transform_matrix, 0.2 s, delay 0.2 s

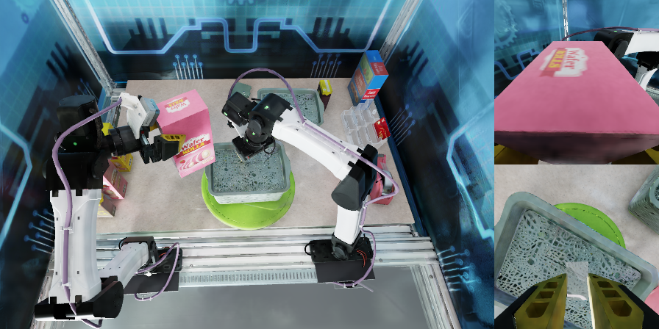R 266 -17 209, 19 12 -97, 51 -86 -1, 22. L 211 157 419, 44 -86 -26, -89 -46 1, 61. Camera -173 33 931, 48 -5 -87, -7 -100 2
right matrix: 0.836 0.515 0.192 0.266 0.500 -0.857 0.124 -0.017 0.229 -0.008 -0.973 0.209; gripper: 0.022
left matrix: 0.131 -0.886 0.444 0.211 -0.230 -0.463 -0.856 0.157 0.964 0.010 -0.264 0.419; gripper: 0.061

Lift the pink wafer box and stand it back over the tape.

right matrix: 0.835 0.515 0.195 0.267 0.500 -0.857 0.126 -0.017 0.232 -0.008 -0.973 0.205; gripper: 0.000
left matrix: 0.130 -0.885 0.448 0.211 -0.232 -0.466 -0.854 0.158 0.964 0.007 -0.265 0.421; gripper: 0.050
